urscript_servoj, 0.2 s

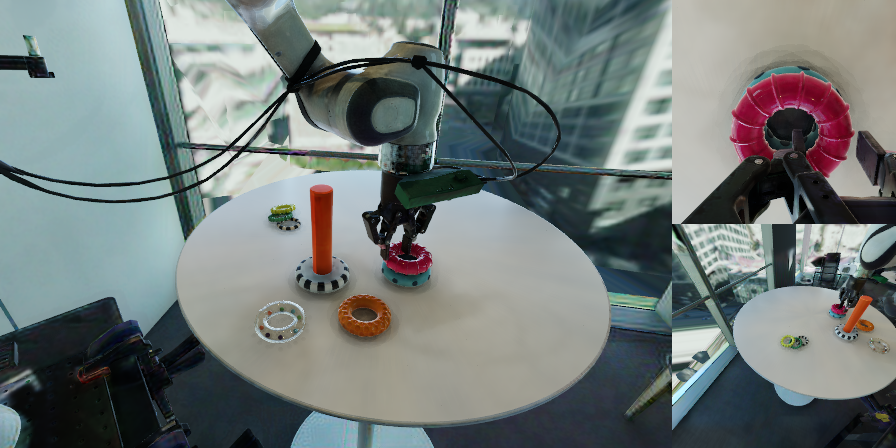R joints -6 32 0 -106 2 139 -80, 641 -75 63, 1 0 -100, -96 28 -1, 42. Camera 212 -419 417, 55 68 -48, 78 -63 1
servoj([-0.1102, 0.5593, -0.0069, -1.8561, 0.0269, 2.4325, -1.4035])
rq_move(131)

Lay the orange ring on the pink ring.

servoj([-0.1909, 0.3707, 0.0184, -2.0993, 0.0169, 2.4666, -1.6931])
rq_move(103)
